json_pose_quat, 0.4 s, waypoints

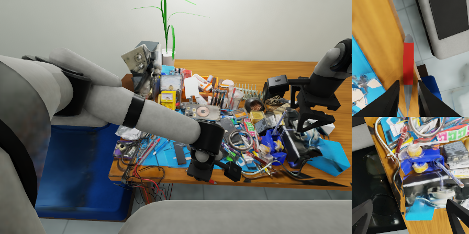R 391 -268 220, 0 0 -100, 97 -26 0, 89. L 320 -13 15, -1 1 -100, -93 36 1, 22. Base. Camera 65 62 561, 69 0 -72, 0 -100 0
{"right": {"position": [0.391, -0.268, 0.220], "rotation": [0.002, 0.794, 0.609, 0.001], "gripper": 0.089}, "left": {"position": [0.320, -0.013, 0.015], "rotation": [0.001, -0.565, 0.825, 0.006], "gripper": 0.022}, "base": [0.000, 0.000, 0.000]}

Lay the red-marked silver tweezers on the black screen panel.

{"left": {"position": [0.320, -0.014, 0.014], "rotation": [0.000, -0.564, 0.826, 0.004], "gripper": 0.000}, "base": [0.000, 0.000, 0.001]}
